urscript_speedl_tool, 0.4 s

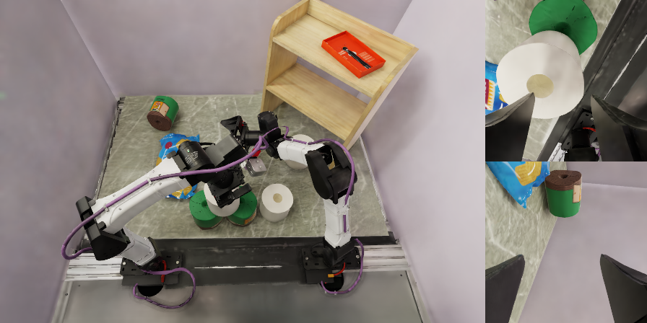R -43 816 614, -95 27 16, -26 -96 7, 85. L -34 724 320, 36 92 18, 42 2 -91, 65. Camera 976, 2 86 51, 100 -2 0

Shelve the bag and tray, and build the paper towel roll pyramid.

speedl(in_tool([0.052, -0.040, 0.104, 0.00, 0.22, -0.05]), a=5) # right
rq_move(1) # right
speedl(in_tool([-0.068, -0.061, -0.049, 0.09, -0.01, -0.26]), a=5) # left
rq_move(67) # left
